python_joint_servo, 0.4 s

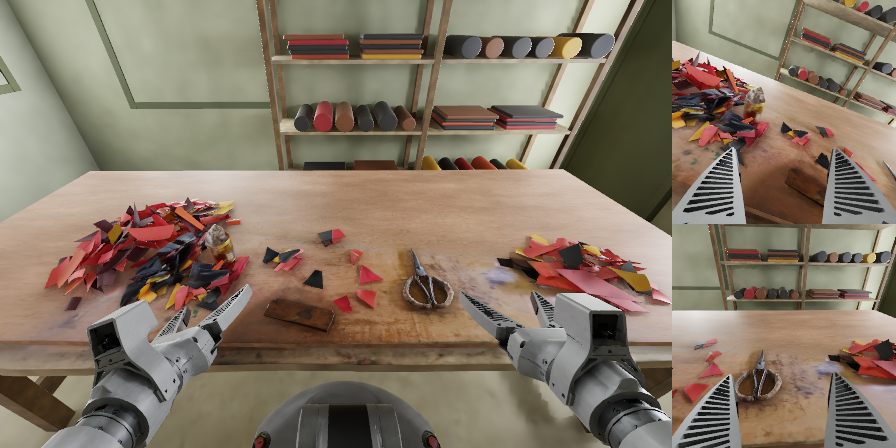R joints -143 5 9 -167 4 -25 6, 216 -276 162, 93 -4 -36, -3 -100 3, 119. L joints 141 -17 -8 -166 -18 31 -11, 215 251 153, 93 -1 -37, 12 -93 34, 119. Base. Camera -112 25 568, 81 0 -58, 0 -100 0
right.servo_j([-2.493, 0.081, 0.161, -2.907, 0.064, -0.433, 0.096])
right.gripper.move(0.119)
left.servo_j([2.459, -0.301, -0.147, -2.903, -0.310, 0.535, -0.189])
left.gripper.move(0.119)
base.move(0.000, 0.000, 0.000)

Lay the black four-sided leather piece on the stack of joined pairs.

base.move(0.013, -0.007, 0.000)
